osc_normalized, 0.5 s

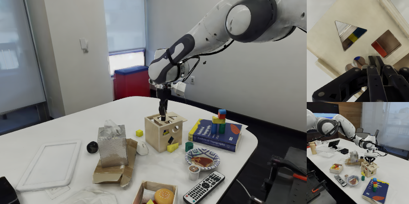R 724 -223 141, 0 0 -100, -46 89 0, 7. Camera 154 534 599, 60 -71 -36, -77 -64 -2

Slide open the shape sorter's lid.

[-0.080, -0.236, -0.005, -0.001, 0.009, 0.002, 0.83]
